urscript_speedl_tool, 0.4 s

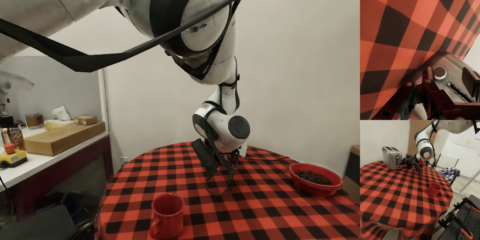R 142 351 753, -9 61 79, -49 -72 50, 43. Camera 424, 0 25 97, 100 0 0

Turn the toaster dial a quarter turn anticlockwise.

speedl(in_tool([-0.009, 0.000, 0.042, 0.00, 0.00, 0.00]), a=5)
rq_move(131)
